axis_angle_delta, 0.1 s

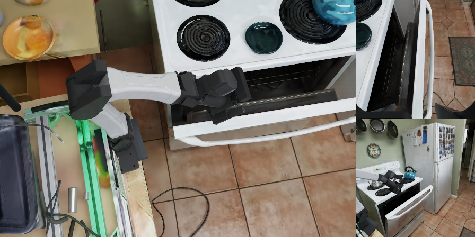R 330 -20 91, 65 1 -76, -8 -99 -8, 73. Camera 53 -413 1173, 12 34 -93, 95 -32 0

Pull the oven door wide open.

position: -0.5 -0.2 -7.8; rotation: 0.68 0.70 -0.22 6.5
